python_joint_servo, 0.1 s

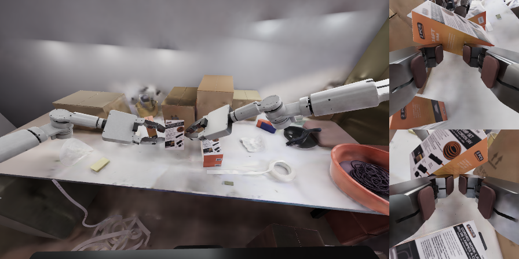R joints 8 67 141 83 -9 10 -93, 639 49 148, 35 72 -60, 94 -26 23, 23. L joints 8 41 0 -65 29 -60 -71, 628 184 151, 22 -86 -46, -91 -1 -42, 51. Torso joints 121. Base. Camera 56 2 638, 79 1 -62, -1 -100 -2
right.servo_j([0.140, 1.164, 2.468, 1.453, -0.150, 0.166, -1.624])
right.gripper.move(0.023)
left.servo_j([0.139, 0.710, 0.007, -1.141, 0.511, -1.043, -1.239])
left.gripper.move(0.051)
torso.move(0.121)
base.move(0.000, 0.000, 0.000)

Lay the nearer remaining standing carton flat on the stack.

right.servo_j([0.165, 1.151, 2.453, 1.442, -0.147, 0.213, -1.621])
right.gripper.move(0.024)
left.servo_j([0.115, 0.746, 0.029, -1.103, 0.495, -1.078, -1.290])
left.gripper.move(0.050)
